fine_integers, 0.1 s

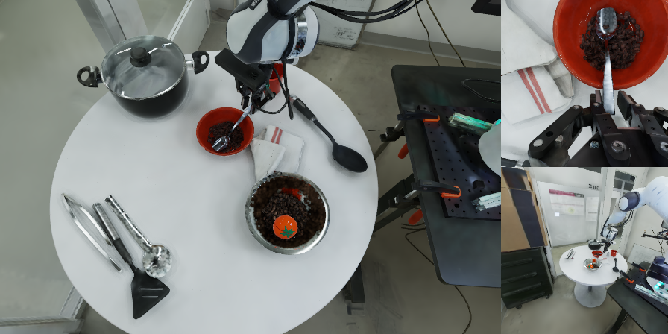R 601 -177 74, 17 21 -96, 76 -65 0, 23. Camera 573 337 718, 2 -45 -89, -100 -5 0
60145,-17701,7446,-27252,-12615,-3697,2329

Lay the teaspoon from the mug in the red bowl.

60088,-17767,7902,-27252,-12619,-3711,4013
